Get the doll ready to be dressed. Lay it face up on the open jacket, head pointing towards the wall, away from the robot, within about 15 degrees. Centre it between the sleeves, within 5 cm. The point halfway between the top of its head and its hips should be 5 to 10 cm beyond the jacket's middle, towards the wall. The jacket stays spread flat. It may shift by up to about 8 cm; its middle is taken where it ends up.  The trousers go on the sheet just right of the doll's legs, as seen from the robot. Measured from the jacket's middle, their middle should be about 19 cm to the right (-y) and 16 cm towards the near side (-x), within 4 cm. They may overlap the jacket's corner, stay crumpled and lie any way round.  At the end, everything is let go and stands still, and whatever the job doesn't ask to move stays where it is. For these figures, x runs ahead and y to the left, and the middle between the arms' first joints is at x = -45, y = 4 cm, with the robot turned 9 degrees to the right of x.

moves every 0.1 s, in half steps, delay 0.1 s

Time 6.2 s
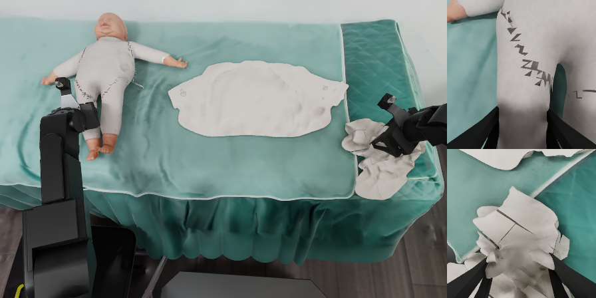C566 R591672335469591527568501574060e614619248 L391670358486573567598501519045e408641248

R498466500 L497392518536500506490
R498466502 L499396518534502504490
R496468502 L499400518534502504490
R496470504 L499402516534502504490
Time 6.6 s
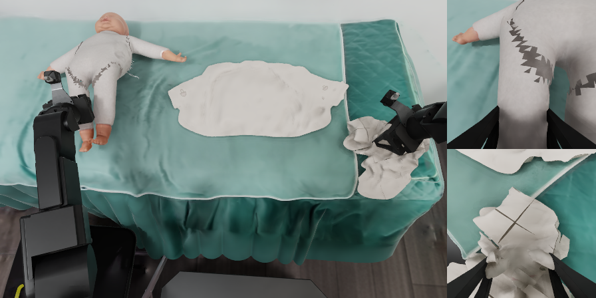C566 R591668334469591527568501574060e615618247 L391658361484559579598501520045e408642246

R498472504 L499408514530500504490
R498476504 L501422510524500503490
R498480504 L501426510522502503490
R496482504 L499428510522502503490
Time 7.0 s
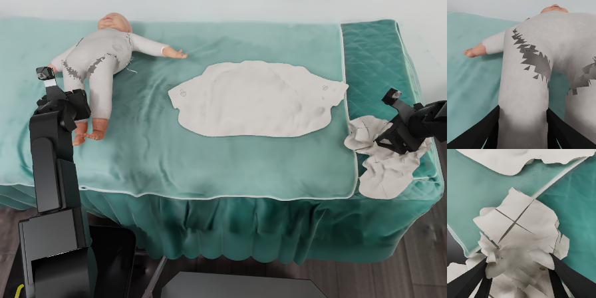C566 R591667334469591526568501574060e615618247 L391653361483552584598501520045e408643245

R496482504 L499428510522500503490
R496482504 L496426508522500503490
R496484504 L498426508522502503490
R498490502 L498428508520502503490
